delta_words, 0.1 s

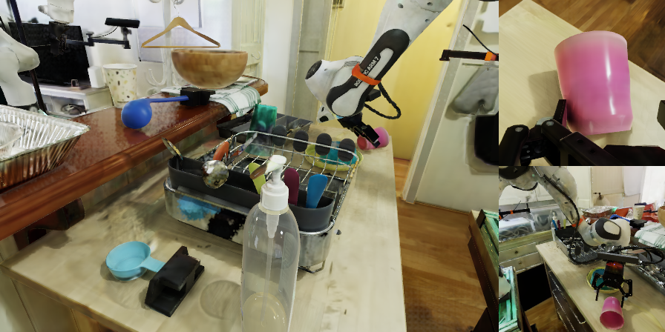R 430 355 938, 70 69 16, 25 -3 -97, 84. Camera 390, 2 44 90, 100 -3 0

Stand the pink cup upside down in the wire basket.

R right 5 down 10 away 16 tipaway 3 tipright 4 open 1
